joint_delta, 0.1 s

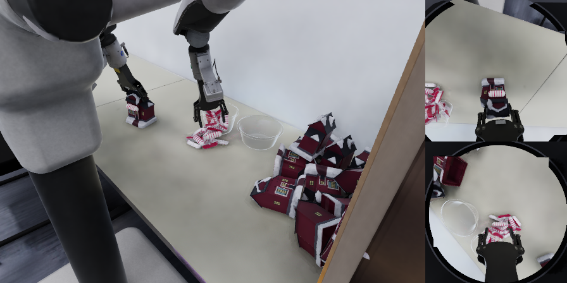R joints 99 6 -129 -82 -50 -58 28, 409 -38 85, 10 -15 -98, -82 54 -16, 63. L joints -94 70 128 -130 46 0 -62, 320 247 95, 35 8 -93, -23 97 0, 60. Camera -115 -579 522, 58 59 -56, 72 -69 2

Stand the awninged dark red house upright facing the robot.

R498501499498498503500501 L500500500501500500500489
